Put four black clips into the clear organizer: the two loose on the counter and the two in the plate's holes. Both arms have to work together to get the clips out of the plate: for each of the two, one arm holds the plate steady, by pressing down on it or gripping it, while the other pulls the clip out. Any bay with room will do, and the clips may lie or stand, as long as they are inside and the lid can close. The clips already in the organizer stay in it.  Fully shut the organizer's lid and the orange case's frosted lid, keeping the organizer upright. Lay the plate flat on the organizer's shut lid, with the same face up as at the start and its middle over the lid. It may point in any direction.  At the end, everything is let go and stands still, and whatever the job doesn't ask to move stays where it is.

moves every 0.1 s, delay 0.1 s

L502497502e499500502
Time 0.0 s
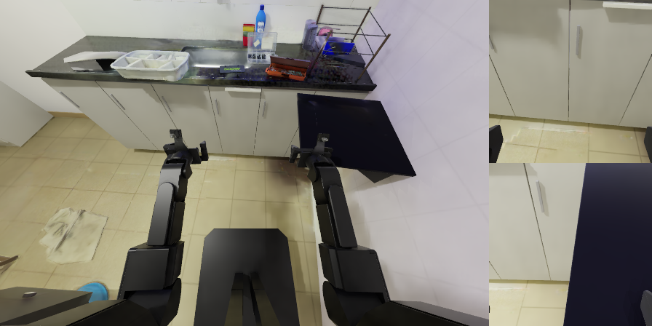C560 R562614335500539592600502499100e573609214 L448611336499536593600498502099e438609216

L507489506503501499500e497500508
L516477513505503497500e493499516
L525463520507506496500e488498527
L531446526511507496500e484496538
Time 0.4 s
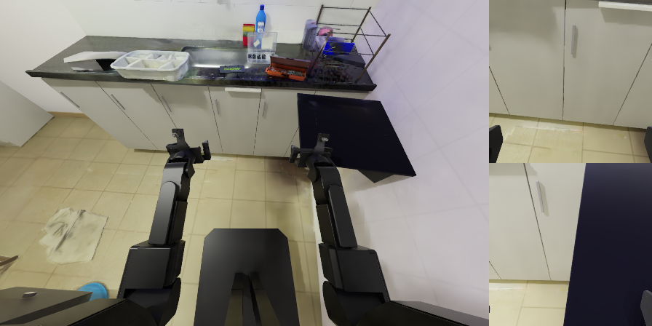C560 R562614335500539592600502499100e573609214 L452609338502536593600494500099e437608219

L539438524512509494500e481494544
L546439519510511494500e479490547
L549438514510512495500e478486551
L553439508508514494500e477481555
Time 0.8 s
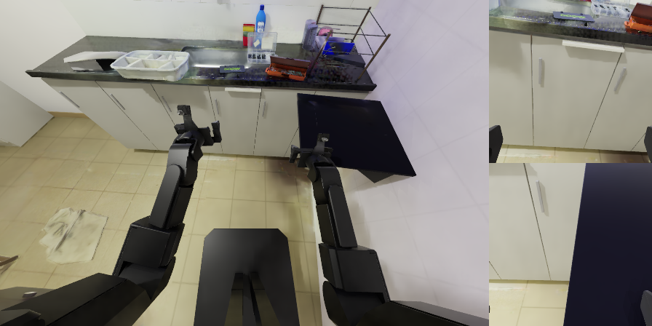C560 R562614335500539592600502499100e573609214 L467590346515525596598484489099e430606235

L555444500506516495500e476476556
L554451493504517497500e475471556
L551462486500517500500e476466555
L545474480497516502500e476461553
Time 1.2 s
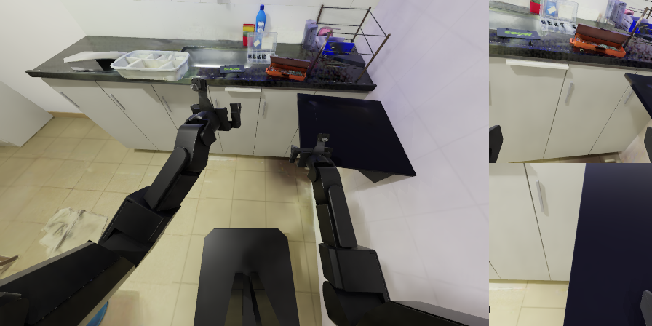C560 R562614335500539592600502499100e573609214 L488573346536522591592476470099e421596256

L538485475495515504500e477457549
L528497471492514508500e477454545
L517507470490512511500e479452540
L506513471489509513500e480451535
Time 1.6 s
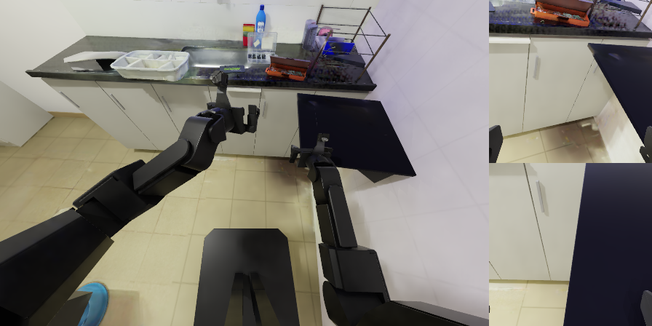C560 R562614335500539592600502499100e573609214 L501573336550537578587475457099e413581274

L495520471487507514500e481451529
L484523472487504515500e482452524
L473524474488501516500e483454518
L469522475488500516500e484457514
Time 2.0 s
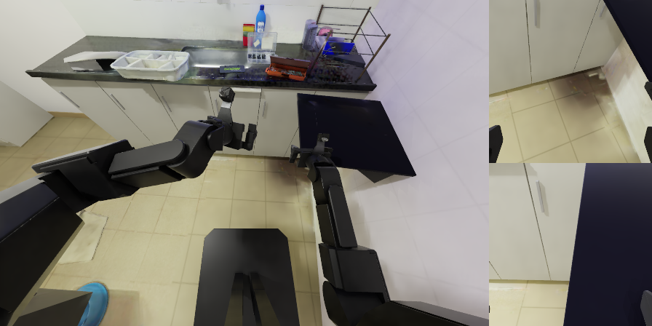C560 R562614335500539592600502499100e573609214 L497584325544563564588482457099e406563285

L465519477489499515500e486461510
L464515480490498514500e488465507
L465511484492497513500e489470505
L471507487494497510500e492476503
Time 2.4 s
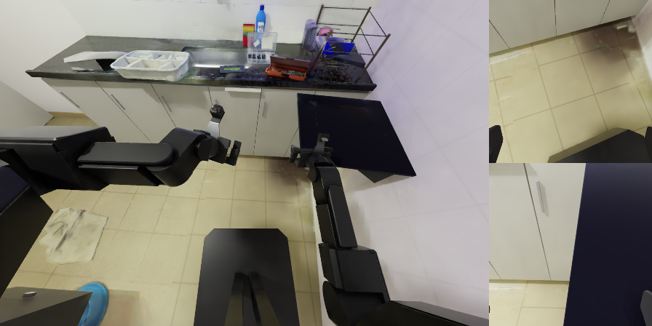C560 R562614335500539592600502499100e573609214 L483594316526581552593494463099e401549289

L479504490496498507500e494482502
L486500494498499504500e495488500
L495497498e497493500
L498496501
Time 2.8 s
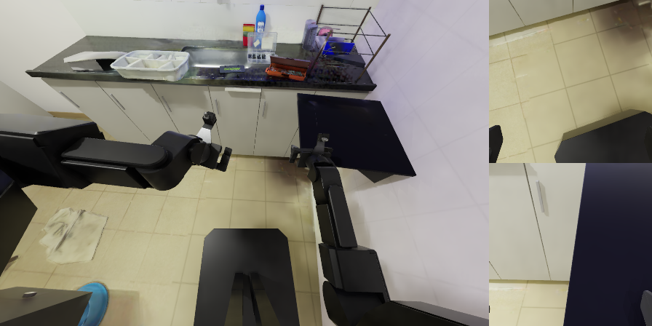C560 R563614335500539592600502499100e573609214 L475596312517586547594500466099e399544290

L500496501
L499496501
L500496501
L500496501
L500497501
hold
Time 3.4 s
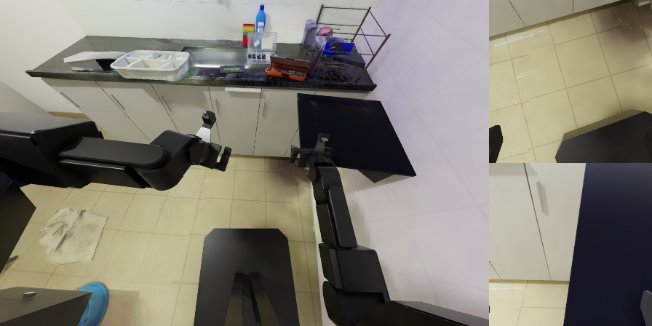C560 R563614335500539592600502499100e573609214 L475596312517586548594500466099e399543290

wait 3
Le502487506
Le505473512
L501494505503501500500e508465515
L502496503e510465515
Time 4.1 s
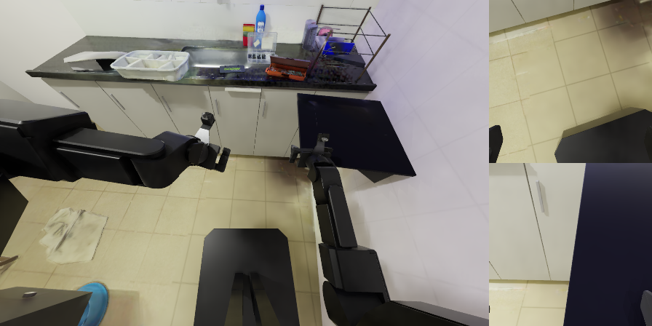C560 R563614335500539592600502499100e573609214 L474596311517587547594499467099e400537292

L502497502e513464515
L501494505503501502500e512470513
L498492509505500502500
L498496506504499500500
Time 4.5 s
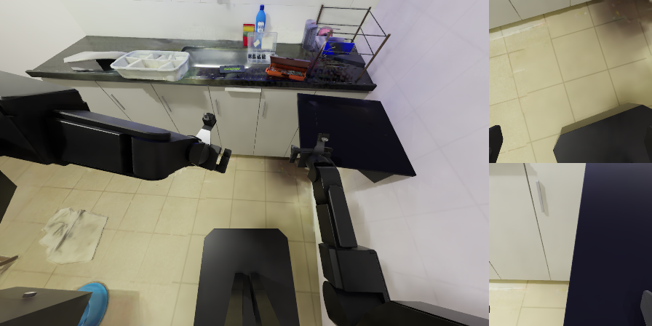C560 R562614335500539592600502499100e573609214 L475596310518587545594499465099e402528296

L498499502
L498498501
L499498502
hold
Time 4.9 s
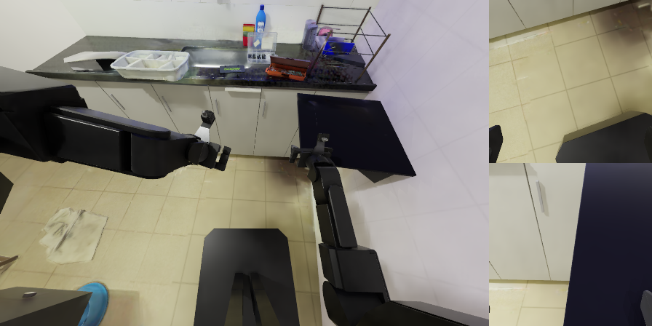C560 R563614335500539592600502499100e573609214 L475595312518586548594500466099e402527296

hold
hold
hold
hold
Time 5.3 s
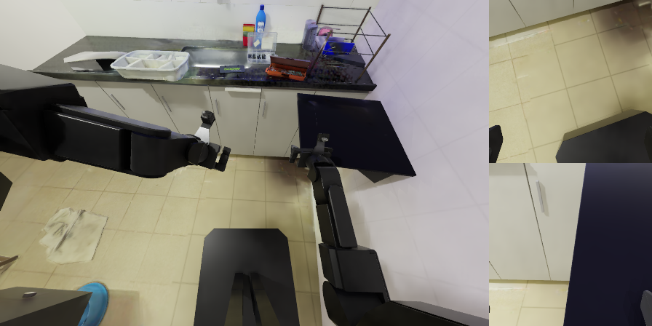C560 R562614335500539592600502499100e573609214 L475595312517586548594500466099e403526296

R498497502e501500502
R492489507501499501500e503500509
R483478514503497502500e506500519
R474463522506495503500e511499532
